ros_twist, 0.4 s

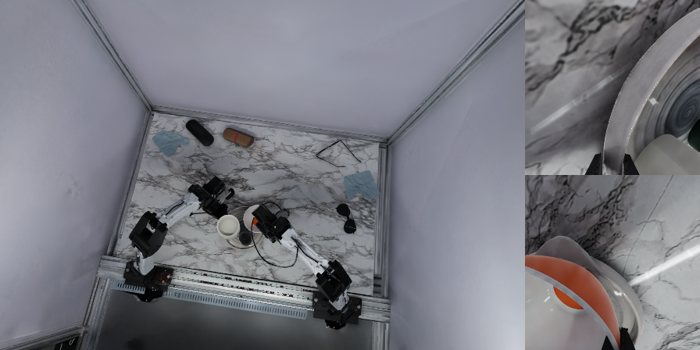R 250 -65 91, 10 19 -98, -61 -76 -21, 5. L 284 124 29, -21 -45 -87, -32 -81 49, 16. Camera 64 -65 1439, 29 4 -96, 15 -99 1

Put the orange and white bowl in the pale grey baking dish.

right_twist: {linear: {x: -0.006, y: 0.028, z: -0.010}, angular: {x: -0.01, y: 0.00, z: -0.01}}
right_gripper: {position: 0.000}
left_twist: {linear: {x: 0.000, y: 0.000, z: 0.000}, angular: {x: 0.00, y: 0.00, z: 0.00}}
left_gripper: {position: 0.015}
